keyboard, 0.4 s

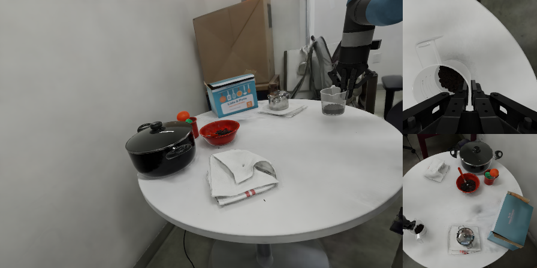R 451 251 668, -6 100 7, 63 9 -77, 4. Camera 361, -9 40 91, 98 22 0

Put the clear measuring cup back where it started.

> a192 r4 w49 e2 x4
